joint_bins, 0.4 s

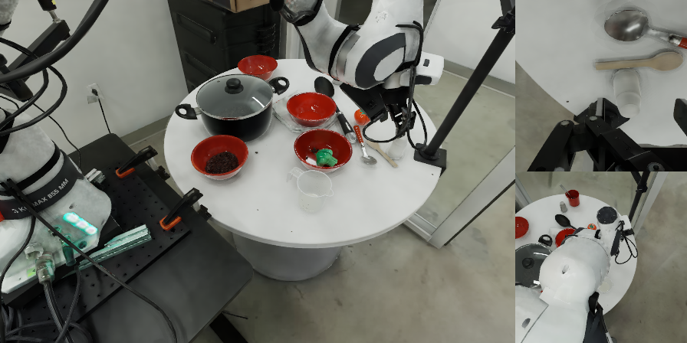R joints -30 53 4 -89 -16 161 17, 695 -328 122, 27 -17 -95, 50 86 -1, 68. Camera 61 -467 594, 45 47 -75, 69 -72 -4

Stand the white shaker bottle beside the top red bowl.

124 137 134 143 128 122 115 197
